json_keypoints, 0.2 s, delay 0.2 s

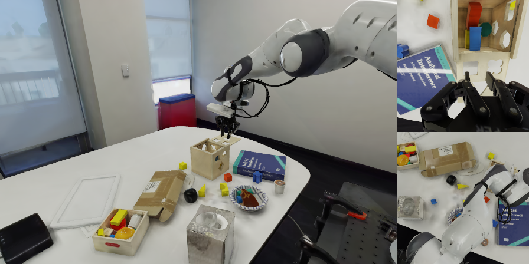R 720 -360 171, 12 -1 -99, 99 -4 12, 37. Camera 153 509 597, 61 -71 -36, -76 -64 -3
{"arm": {"points": [705.2, -359.2, 290.0, 691.5, -359.3, 167.4, 747.9, -361.6, 174.3]}}

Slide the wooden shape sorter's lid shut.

{"arm": {"points": [700.4, -354.5, 292.3, 686.6, -354.1, 169.8, 743.2, -355.8, 176.6]}}
